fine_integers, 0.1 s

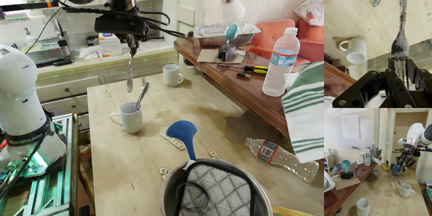R 383 113 293, 19 50 -85, -89 45 7, 25. Camera 254 -590 496, 25 78 -57, 94 -33 -5
38330,11332,29286,-13676,22797,4756,2527

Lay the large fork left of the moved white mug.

39719,15456,31855,-17813,20753,3477,0
